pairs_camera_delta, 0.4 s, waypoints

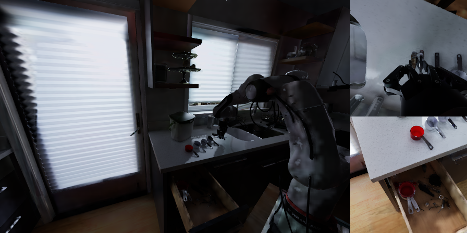R 435 192 1080, 1 95 31, -80 20 -57, 43. Camera 525, 1 -96 -27

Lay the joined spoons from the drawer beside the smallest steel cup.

position x=+4 y=+23 z=+20 rotation rx=+0.3 ry=-0.1 rz=-0.4 grip=-40
